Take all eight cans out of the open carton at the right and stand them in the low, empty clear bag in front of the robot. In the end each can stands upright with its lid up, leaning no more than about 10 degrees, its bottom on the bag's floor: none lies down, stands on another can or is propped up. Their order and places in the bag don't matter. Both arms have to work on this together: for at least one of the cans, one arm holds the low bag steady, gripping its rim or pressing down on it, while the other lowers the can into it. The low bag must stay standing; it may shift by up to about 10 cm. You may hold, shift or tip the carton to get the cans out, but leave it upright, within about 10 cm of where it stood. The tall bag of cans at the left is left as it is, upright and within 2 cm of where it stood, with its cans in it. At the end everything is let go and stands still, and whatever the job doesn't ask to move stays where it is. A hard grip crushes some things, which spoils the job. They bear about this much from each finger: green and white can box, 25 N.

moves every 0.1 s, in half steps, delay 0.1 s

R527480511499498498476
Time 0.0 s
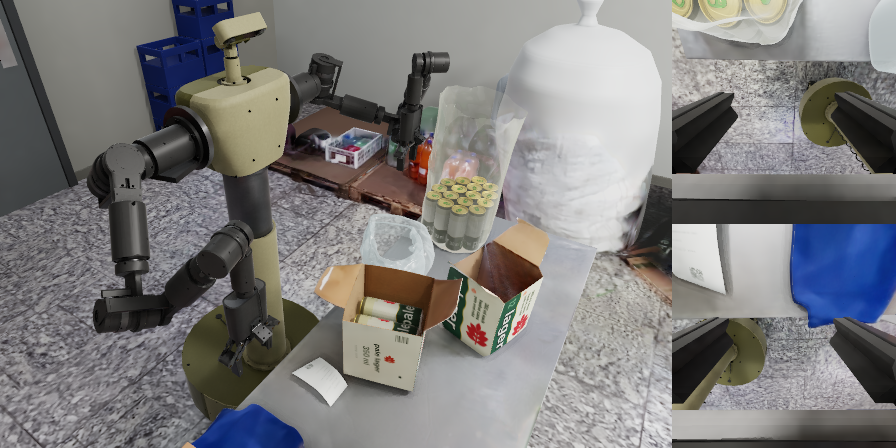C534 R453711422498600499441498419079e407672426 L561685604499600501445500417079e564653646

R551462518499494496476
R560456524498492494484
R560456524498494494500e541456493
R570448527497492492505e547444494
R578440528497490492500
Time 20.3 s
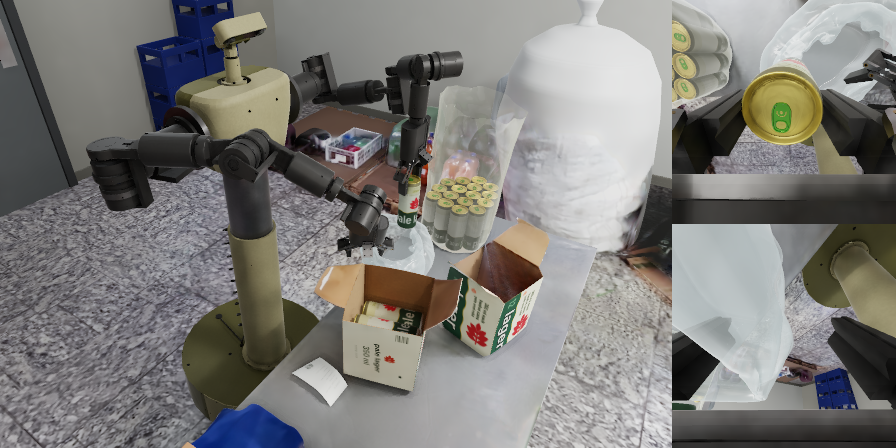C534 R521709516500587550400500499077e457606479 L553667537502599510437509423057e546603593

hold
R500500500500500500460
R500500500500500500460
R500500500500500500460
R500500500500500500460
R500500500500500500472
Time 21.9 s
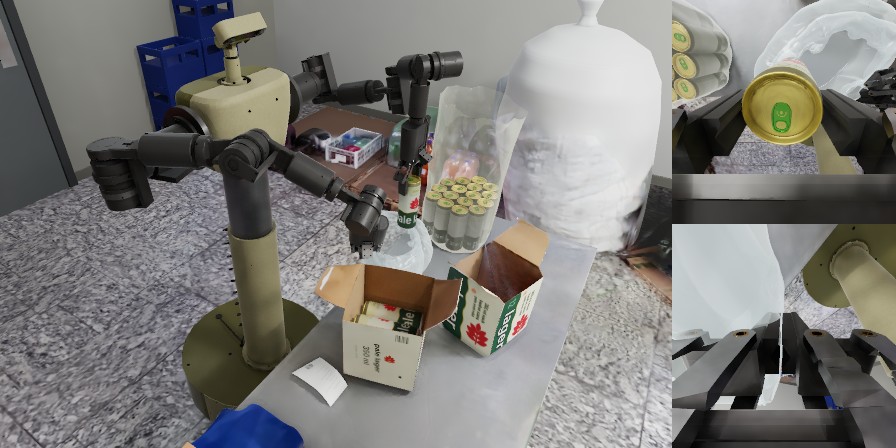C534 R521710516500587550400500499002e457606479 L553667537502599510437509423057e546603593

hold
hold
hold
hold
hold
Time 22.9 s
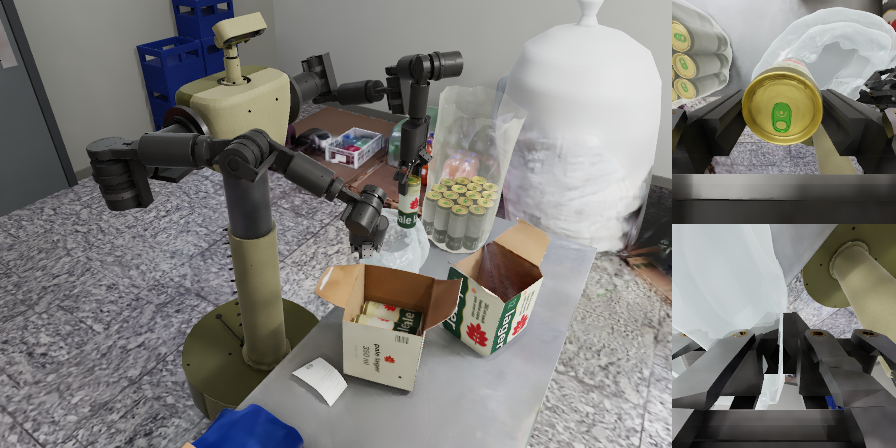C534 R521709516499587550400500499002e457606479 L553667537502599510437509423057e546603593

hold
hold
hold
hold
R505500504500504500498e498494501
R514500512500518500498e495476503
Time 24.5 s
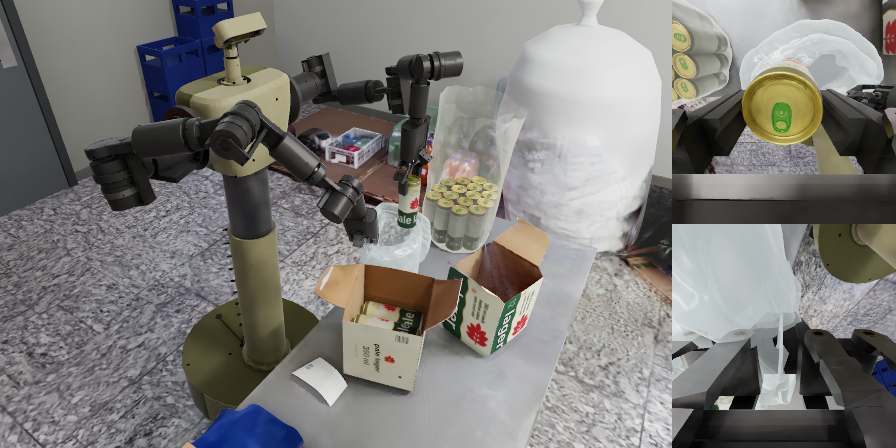C534 R523710526516587547406500533003e453592481 L553667537502599510437509423057e546603593

hold
hold
hold
hold
hold
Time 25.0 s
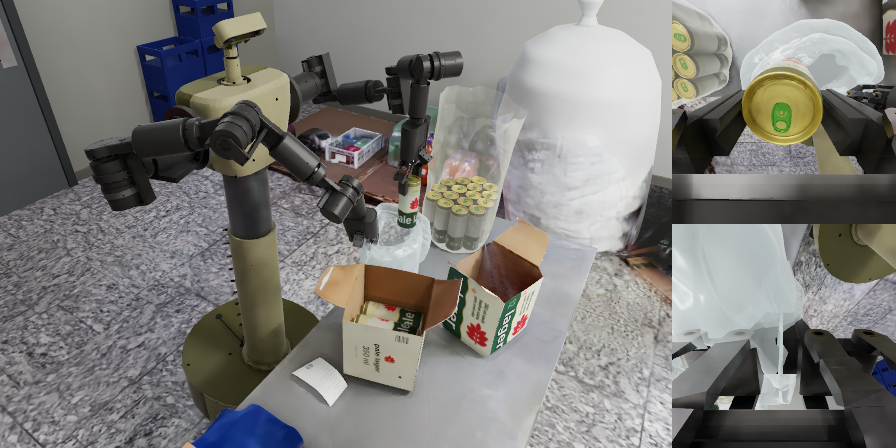C534 R523710526516587547406500533003e453592481 L553667537502599510437509423057e546603593

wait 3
R503500501
R506500498
R505500497
R503500498
R504500499e500504476
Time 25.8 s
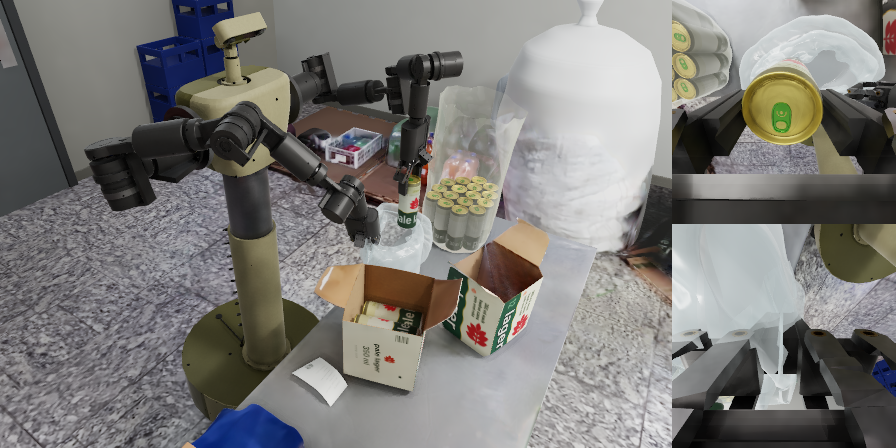C534 R525709526517587547406500533003e453592480 L553667537502599510437509423057e546603593

R506500498e501506470
R505500497
R503500498
R504500499
R506500498
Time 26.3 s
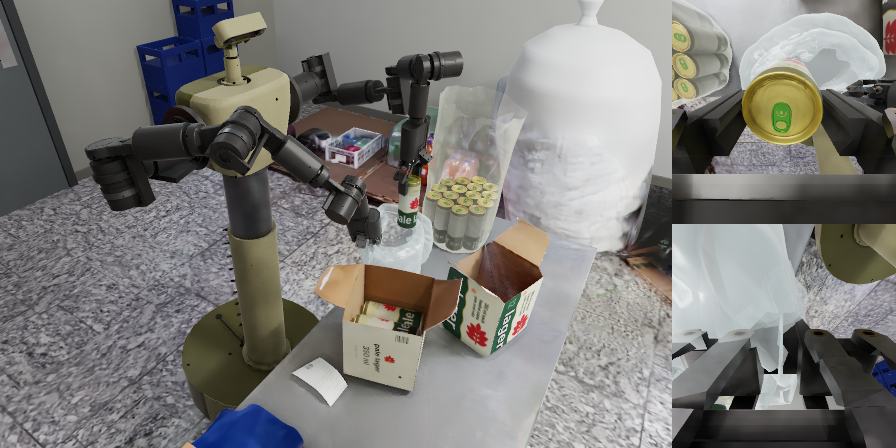C534 R526710525517587547406500533003e454594477 L553667537502599510437509423057e546603593

R503500498e501506480
R503500498e500506476
R505500497
R505500497
hold
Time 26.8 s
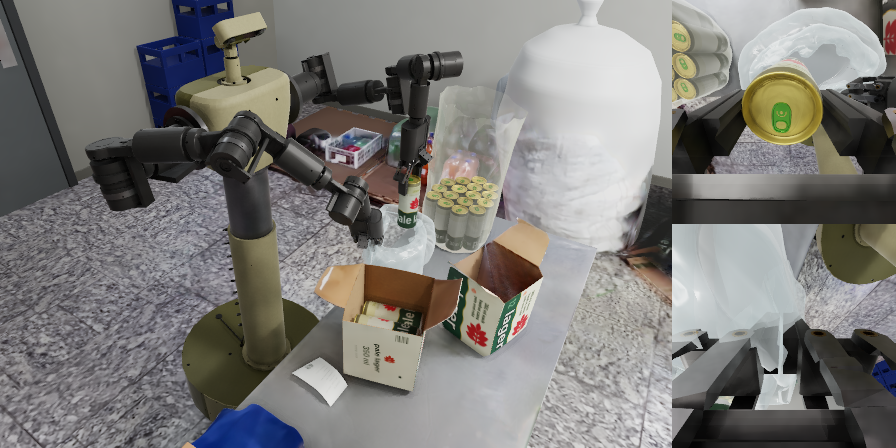C534 R527710525517587547406500533003e454595475 L553667537502599510437509423057e546603593

hold
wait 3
L503510501
L507522503
L507524503
L504524502
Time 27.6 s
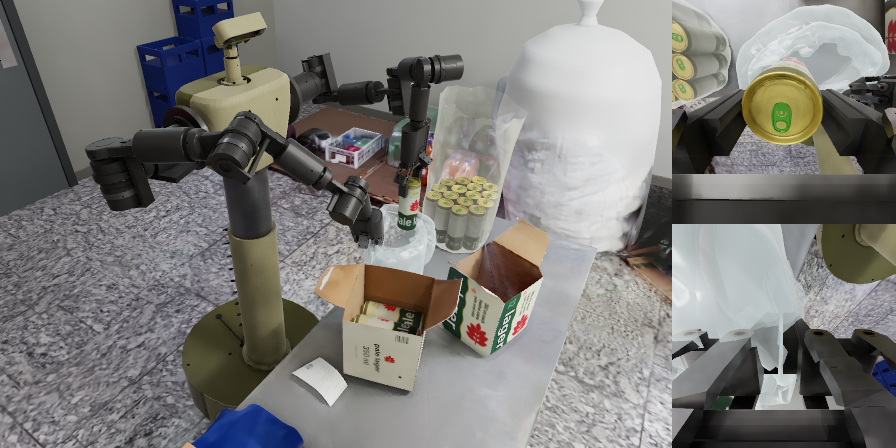C534 R527709525516587547406500533003e454595474 L553670537501599510437509423057e548605594

L501526502
Re499502484 L502528499
Re499504481 L502528499
L500528500
L503528501
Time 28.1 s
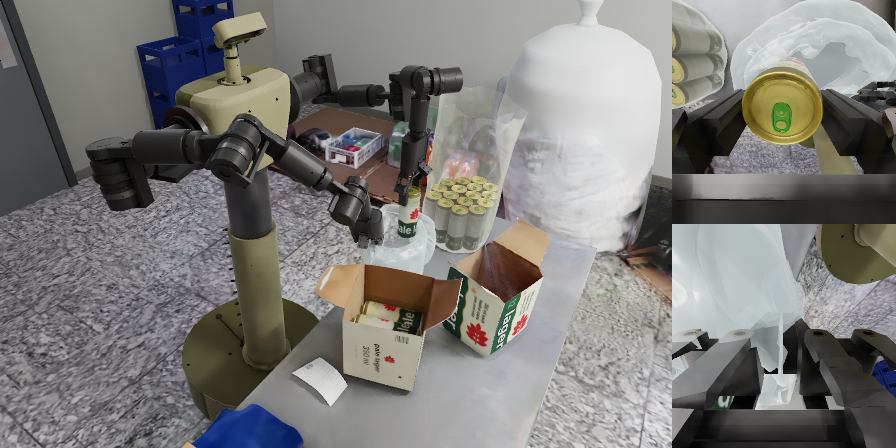C534 R527710525516587547406500533002e454596473 L553677537501599510437509423057e550609595

L503528501500498500490
L500518500
L503518501
Re499504481 L504524499
Re499506481 L506526498
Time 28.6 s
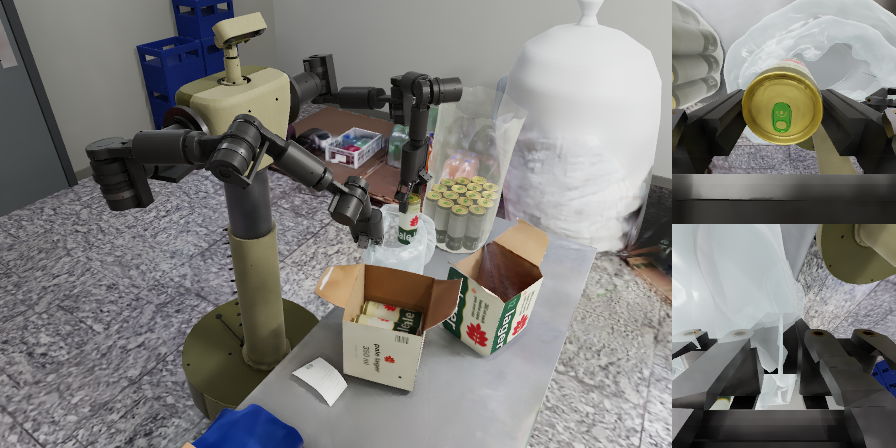C534 R527710525516587547405500533002e454596472 L554683537501599510438509422057e551612596

L506528498
L504528499500498500490
L504528499
L506528498
L504524499
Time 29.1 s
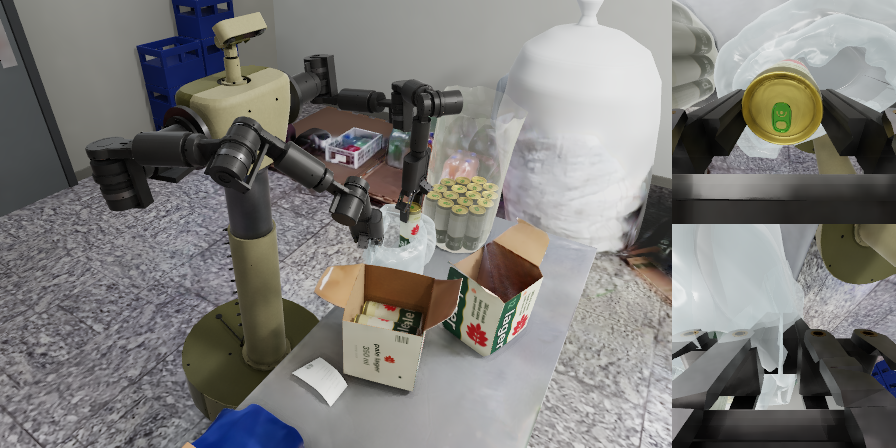C534 R527710525516587547405500533002e454597470 L556691537501599510438509422057e552617596

L504524499
Re499506484 L506526498500498500490
Re499506481 L506528498
L506528501
L506526501
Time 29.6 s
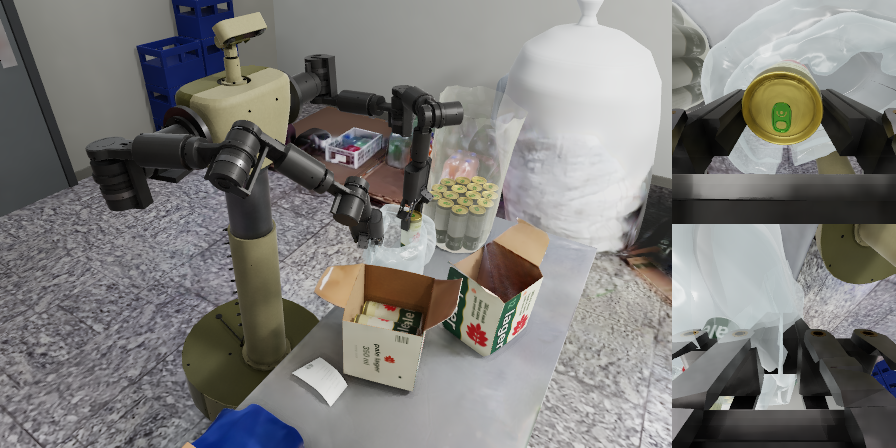C534 R527710525516587547406500533002e454597469 L557697536501599510439509421057e552620596

L504528499500498500490
L504528499
L504524499
L505524497
L507526495
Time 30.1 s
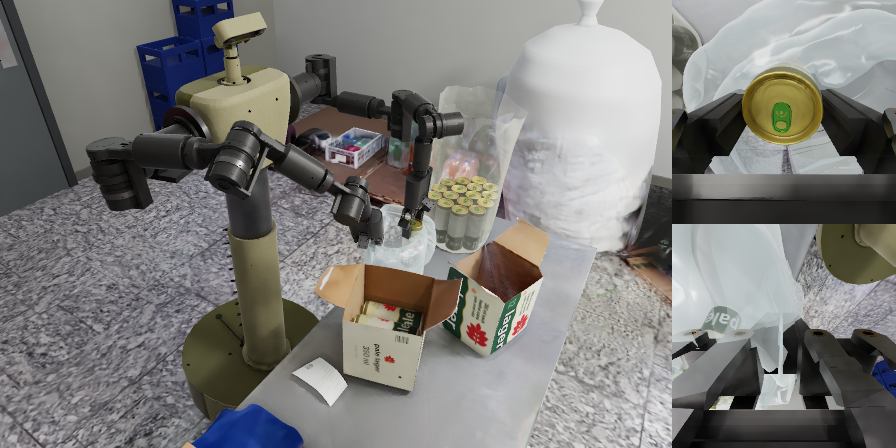C534 R527710525516587547405500533002e454598468 L558704536501599510440509421057e552624596

Re500506486 L507526495
Re500506486 L507526495
L507526495
L505524497
L505520497
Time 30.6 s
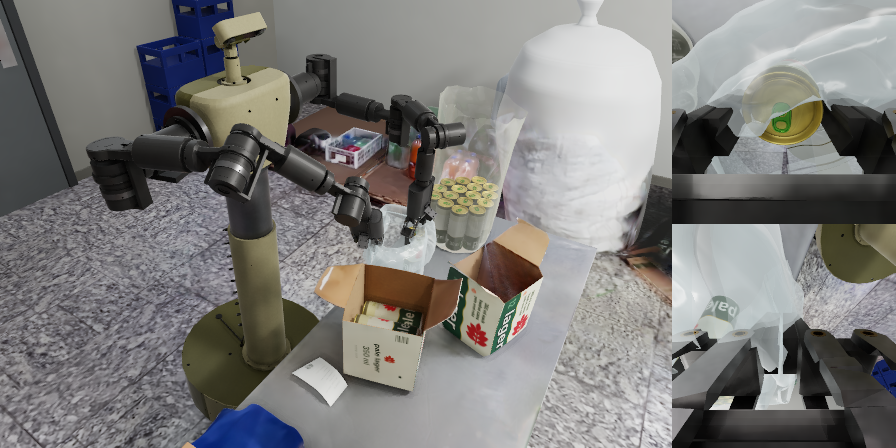C534 R527710525516587547406500533002e454598467 L560711535501599510440509421057e551628595

L505518497
L502510499
hold
L500500500500498500514
L500500500500498500507
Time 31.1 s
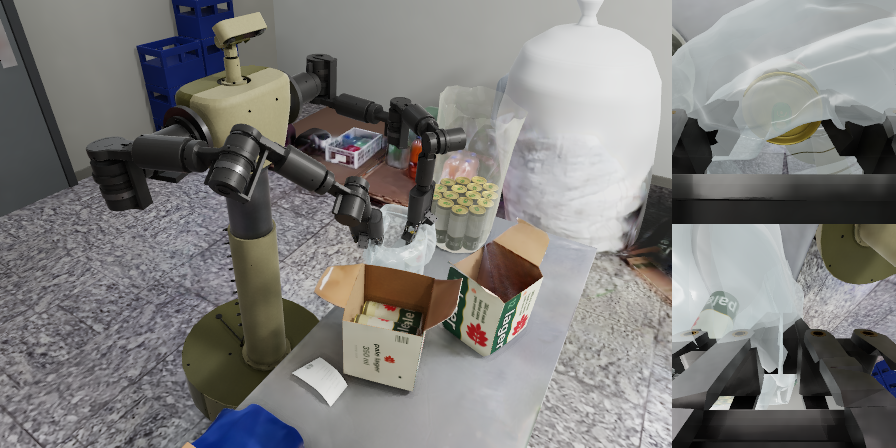C534 R527710525516587547405500533002e454599466 L561714535501599510440509420057e551629595

L500500500500500500505
hold
hold
hold
R500500500500502500540
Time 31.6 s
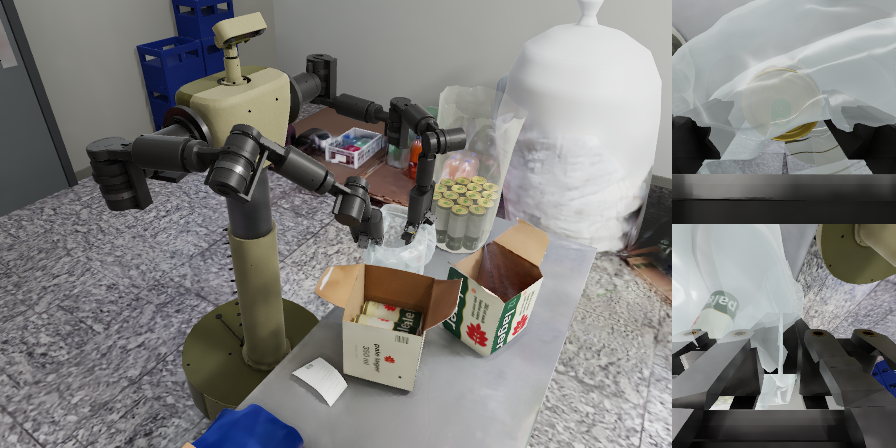C534 R527710525516587547405500533002e454599466 L561714535501599510440509420063e551629595

R501500502500500500540
R501500502499500498540
R500500500500500500534
R499500498500500500521e500506493
R502500499499500498512
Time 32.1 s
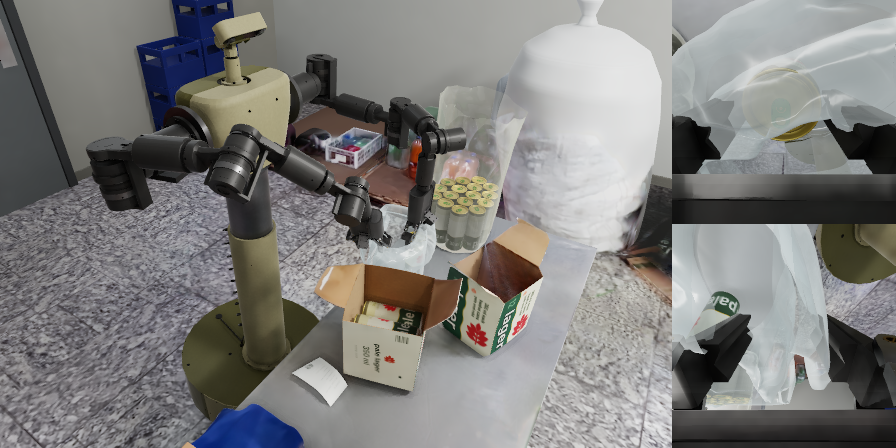C534 R527709525517587546406501533060e454599466 L561714535501599510440509420063e551629595

R498502501
hold
hold
hold
R500472500 L500480500
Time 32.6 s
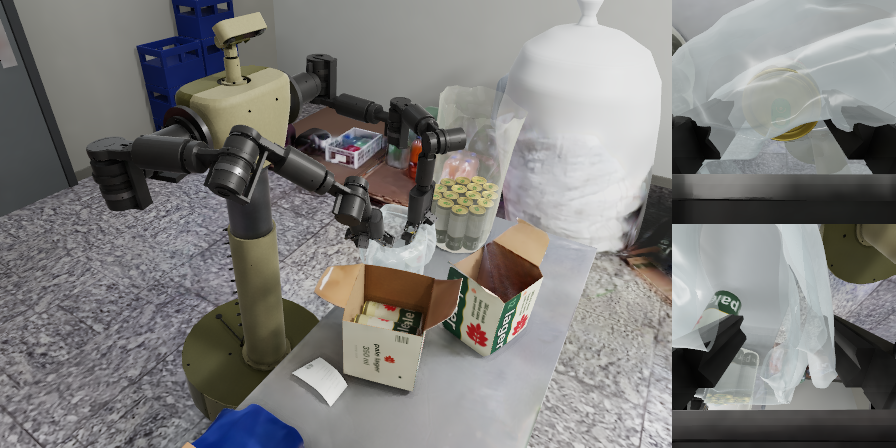C534 R527710525517587546406501533062e453597466 L561714535501599510440509420063e551628595

R500444500 L500460500
R502436499 L500454500
R501438497 L500454500
R496432491500500500515 L500454500
R494424485500500500515 L500454500
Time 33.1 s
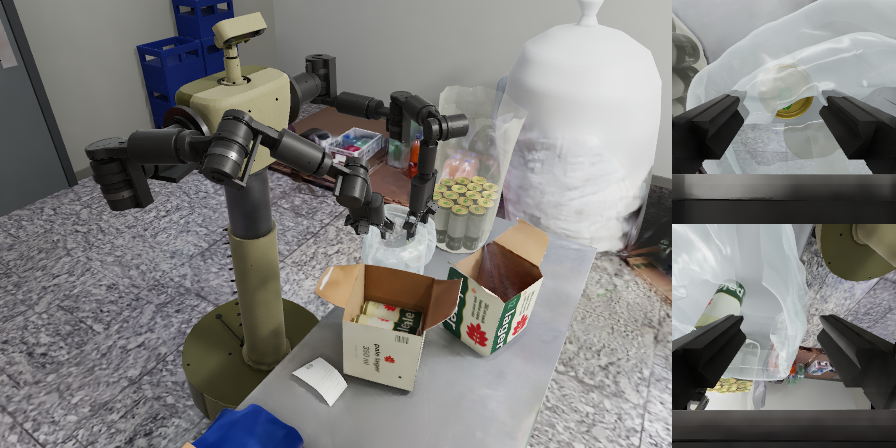C534 R526694524517587546406501533065e450589466 L561702535501599510440509420063e551623594

R496422481500500500512 L500454500
R495424482 L500454500
R492412479 L500444500
R492400474 L500434500
R497442485 L502460499
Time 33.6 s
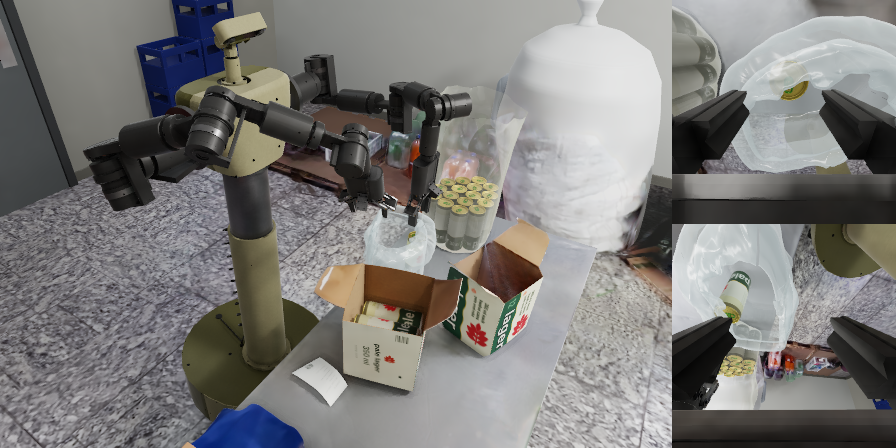C534 R524671518516587546406500533076e444579466 L561688535501599510440509420063e549616593

R499488496 L499490498
hold
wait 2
R499502498497498499500e500500500
R498506490494490495500e501500497
R495510479490478490500e499502491
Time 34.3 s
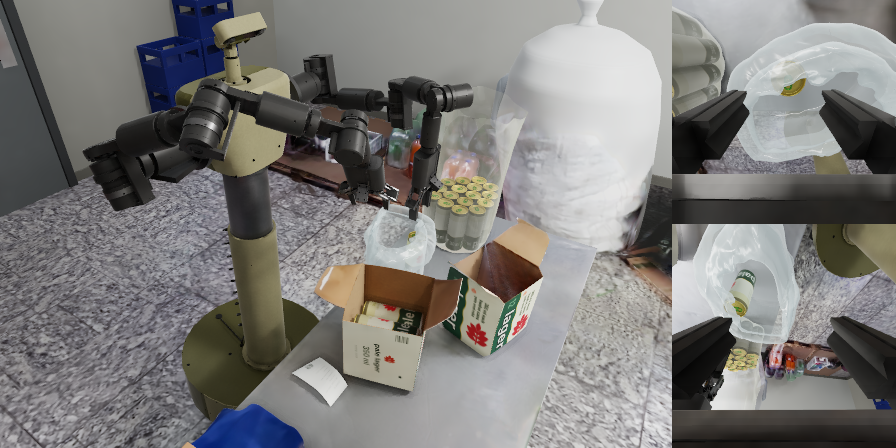C534 R525669517517587546405502531076e442576465 L561686534501600510440508420063e549614593

R494514467484468487500e501506487
R496518456479460483500e502510482
R498520445476454480500e500510478
R500520434474450479500e500510476
R505520426469446480500e500514476
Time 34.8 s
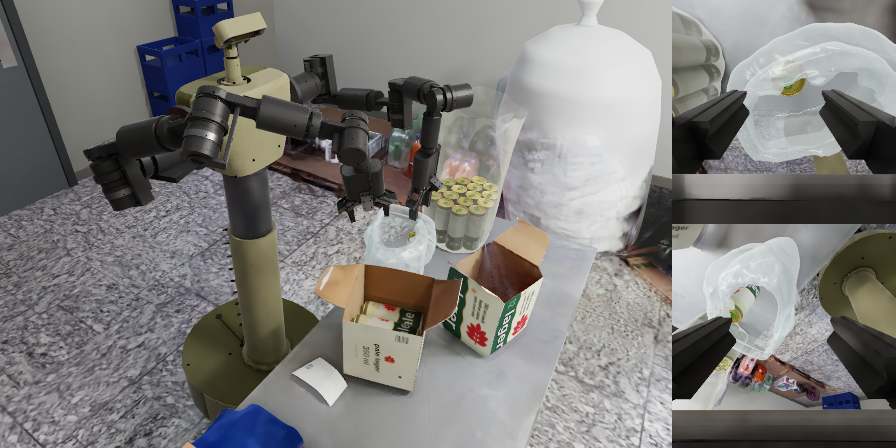C534 R523673504516593533403521487076e442578460 L561686534501600510440508420063e549614593

R508518417466442480500e501514473
R510516410466442480500e498514472
R516514404466444482500e498516472
R518510400465446485500e499518474
R518508400465448488500e499516474
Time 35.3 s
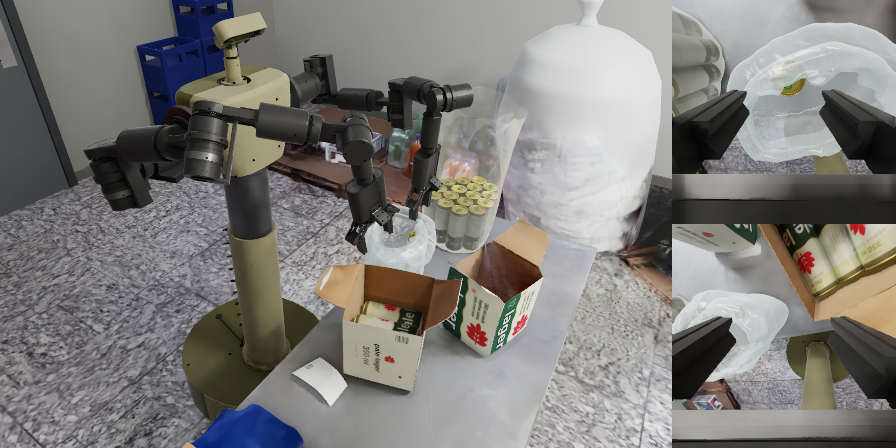C534 R527677480520597512431522431076e442582453 L561686534501600510440508420063e549614593

R516504404467452491500e498516477
R516502411471460493500e498514480
R514500422475466495500e497512482
R510498434478472496500e497510485
R509498450483482497500e496508488
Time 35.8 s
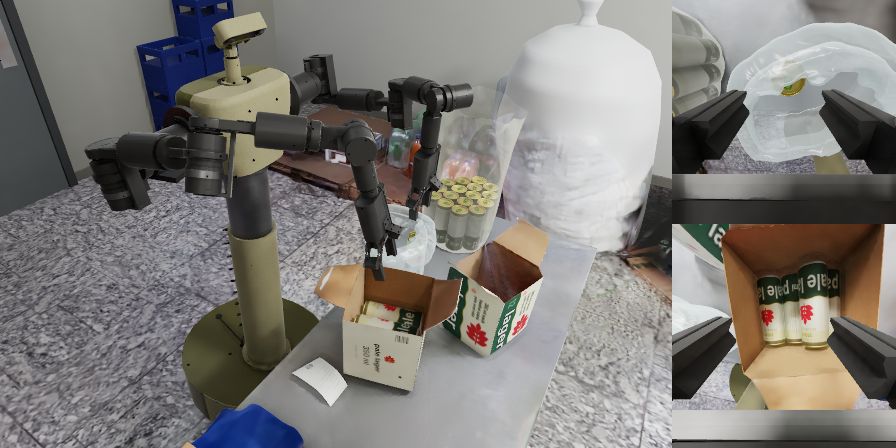C534 R531677457524597494463503407076e442585448 L561686534501600510440508420063e549614593

R506498469490490500500e501506494
R502500492e502502499
hold
hold
hold
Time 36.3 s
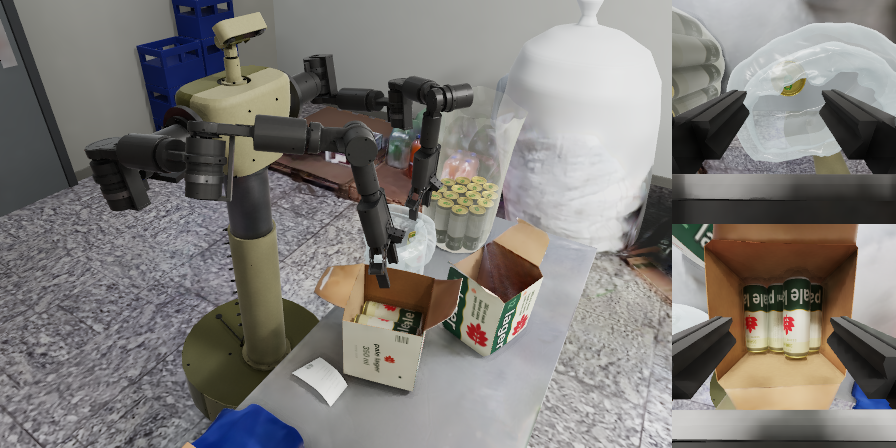C534 R531677453525597491468499405076e442586447 L561686534501600510440508420063e549614593

hold
R499510496500500500489
R500522493497500499489
R502526492496498501491
R502526492e505496514 L500500500499500498514
R501526494e503492515 L499498498499498498514
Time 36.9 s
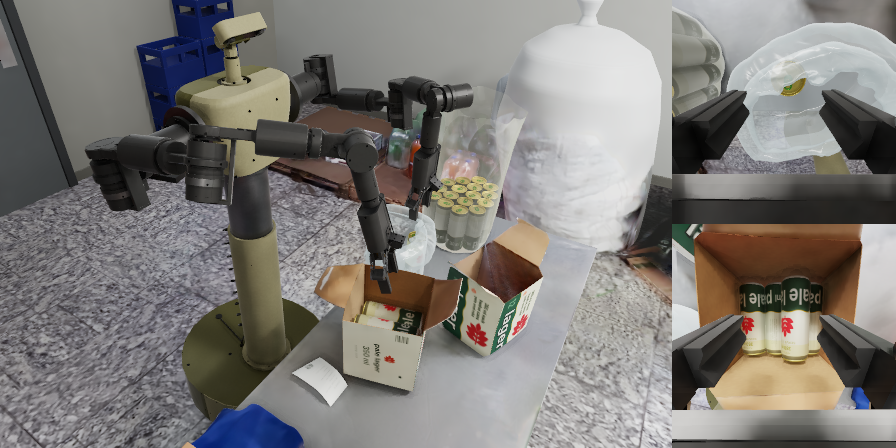C534 R531683451524597489469497405062e442588447 L561686534502600510440509420065e549614593

R503524493497502499500 L496496498497498499511
R502526492 L496496498
R500526493496498501500 L499496498
R500528493 L498496497497498499500
R502528492 L496494498
